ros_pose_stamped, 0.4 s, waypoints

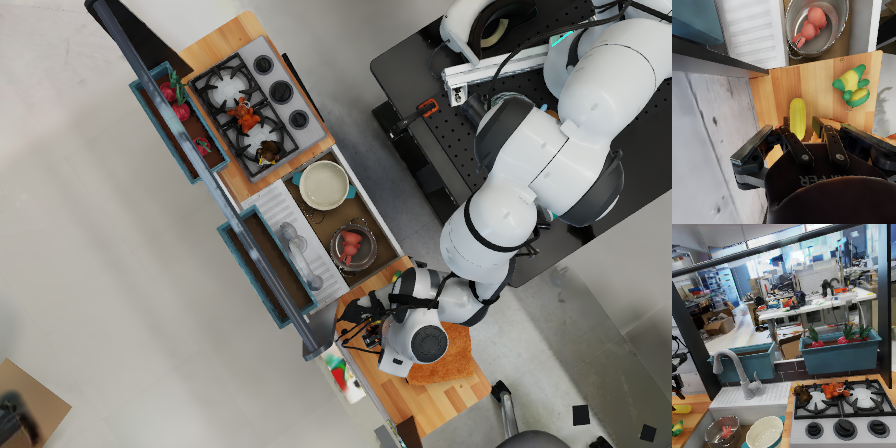R 639 246 53, 16 -7 -99, -98 12 -17, 47. Camera 627 10 1473, -2 -1 -100, -84 55 1
pose: {position: {x: 0.6394, y: 0.2458, z: 0.0532}, orientation: {x: -0.658, y: 0.748, z: -0.077, w: 0.038}}
gripper: {position: 0.0472}

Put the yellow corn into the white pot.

pose: {position: {x: 0.6458, y: 0.2490, z: 0.0209}, orientation: {x: -0.657, y: 0.749, z: -0.077, w: 0.044}}
gripper: {position: 0.0470}
